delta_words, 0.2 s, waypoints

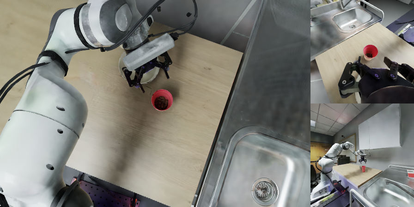R 2 723 159, 34 74 -58, -86 0 -51, 87. Camera 869, 0 99 13, 100 0 0

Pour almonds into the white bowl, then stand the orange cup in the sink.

R right 1 down 4 near 2 tipaway 0 close 1
